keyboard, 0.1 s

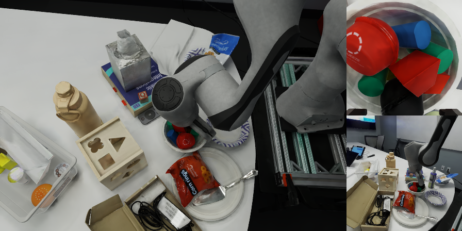R 55 672 333, 23 93 27, -72 -3 69, 64. Camera 777, 1 89 45, 100 -1 0

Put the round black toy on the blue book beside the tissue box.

> x1
